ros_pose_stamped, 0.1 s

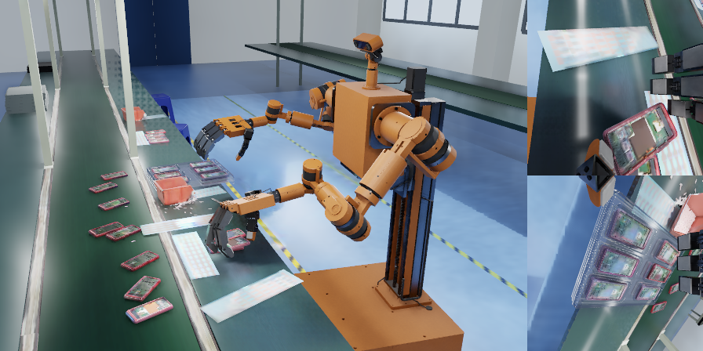R 459 -622 130, 1 -21 -98, -89 45 -11, 114, tips -129 -30 147, -227 -163 111, -205 -196 107, -177 -221 95. L 543 180 76, -23 12 -96, 57 82 -3, 87, tips -128 44 141, -197 161 111, -150 173 126, -122 196 114. Base. Camera 835 1684 872, -22 -91 -34, -97 23 0
right_pose: {position: {x: 0.4593, y: -0.6224, z: 0.1301}, orientation: {x: 0.517, y: -0.849, z: 0.094, w: 0.052}}
right_gripper: {position: 0.1140}
right_thumb: {thumb_x: -0.1288, thumb_y: -0.0296, thumb_z: 0.1475}
right_index: {index_x: -0.2267, index_y: -0.1625, index_z: 0.1109}
right_middle: {middle_x: -0.2049, middle_y: -0.1956, middle_z: 0.1071}
right_ring: {ring_x: -0.1767, ring_y: -0.2214, ring_z: 0.0948}
left_pose: {position: {x: 0.5431, y: 0.1801, z: 0.0762}, orientation: {x: -0.296, y: -0.946, z: -0.024, w: 0.131}}
left_gripper: {position: 0.0871}
left_thumb: {thumb_x: -0.1278, thumb_y: 0.0438, thumb_z: 0.1410}
left_index: {index_x: -0.1970, index_y: 0.1611, index_z: 0.1111}
left_middle: {middle_x: -0.1504, middle_y: 0.1728, middle_z: 0.1259}
left_ring: {ring_x: -0.1222, ring_y: 0.1957, ring_z: 0.1142}
base: {forward: 0.0000, left: 0.0000, turn_left: 0.000}

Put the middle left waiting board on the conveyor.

right_pose: {position: {x: 0.4594, y: -0.6226, z: 0.1301}, orientation: {x: 0.517, y: -0.849, z: 0.094, w: 0.052}}
right_thumb: {thumb_x: -0.1289, thumb_y: -0.0299, thumb_z: 0.1473}
right_index: {index_x: -0.2264, index_y: -0.1623, index_z: 0.1112}
right_middle: {middle_x: -0.2040, middle_y: -0.1951, middle_z: 0.1079}
right_ring: {ring_x: -0.1760, ring_y: -0.2209, ring_z: 0.0954}
left_pose: {position: {x: 0.5450, y: 0.1844, z: 0.0725}, orientation: {x: -0.297, y: -0.945, z: -0.024, w: 0.135}}
left_gripper: {position: 0.0858}
left_index: {index_x: -0.1976, index_y: 0.1617, index_z: 0.1117}
left_middle: {middle_x: -0.1496, middle_y: 0.1721, middle_z: 0.1263}
